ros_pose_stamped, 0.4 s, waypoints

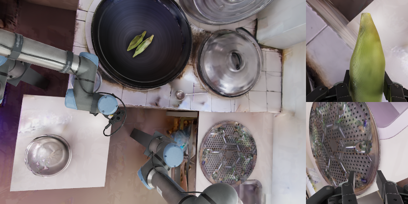R -99 -902 418, 65 -16 -74, -72 19 -67, 35. L 53 -33 442, 1 2 -100, -96 29 0, 45. Camera 3 2 1551, 17 -23 -96, 47 -83 28
right_pose: {position: {x: -0.0993, y: -0.9024, z: 0.4180}, orientation: {x: -0.572, y: 0.737, z: -0.281, w: 0.224}}
right_gripper: {position: 0.0345}
left_pose: {position: {x: 0.0532, y: -0.0327, z: 0.4419}, orientation: {x: -0.594, y: 0.804, z: 0.006, w: 0.012}}
left_gripper: {position: 0.0446}

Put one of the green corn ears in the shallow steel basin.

right_pose: {position: {x: -0.0991, y: -0.9024, z: 0.4180}, orientation: {x: -0.572, y: 0.737, z: -0.281, w: 0.224}}
right_gripper: {position: 0.0346}
left_pose: {position: {x: -0.1046, y: -0.0107, z: 0.4018}, orientation: {x: -0.606, y: 0.796, z: 0.002, w: 0.006}}
left_gripper: {position: 0.0044}
